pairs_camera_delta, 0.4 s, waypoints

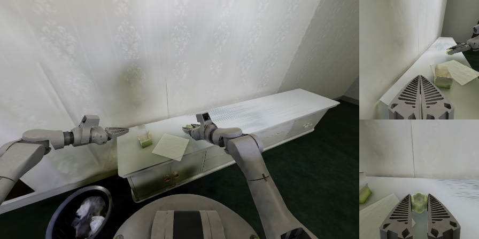R 50 46 769, -41 -8 91, 89 -27 38, 51. L -293 61 727, 64 -6 77, 72 41 -56, 0. Base. Camera 989, 0 -81 -59

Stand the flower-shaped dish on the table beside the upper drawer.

R: position x=+84 y=-32 z=+48 rotation rx=-0.3 ry=+4.2 rz=+3.1 grip=-5 | L: rotation rx=+0.0 ry=+0.0 rz=+0.1 | base forward=+0 left=+0 turn_left=+0.0
